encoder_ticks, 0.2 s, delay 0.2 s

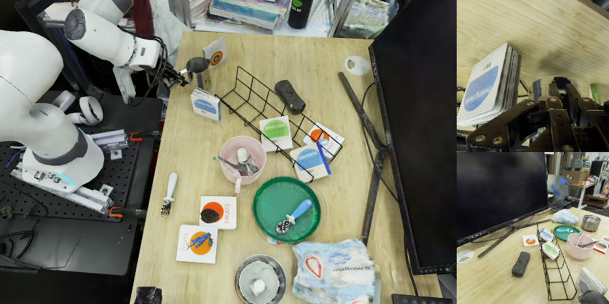R joints -21 -43 102 -162 145 165 -81, 266 270 87, 52 27 -81, -48 88 -2, 14. Camera 456 -337 797, -3 46 -89, 100 7 0
1812,1556,3207,207,3698,3928,1124,14

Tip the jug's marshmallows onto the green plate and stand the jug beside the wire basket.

2095,1829,2752,270,3535,4244,1182,0
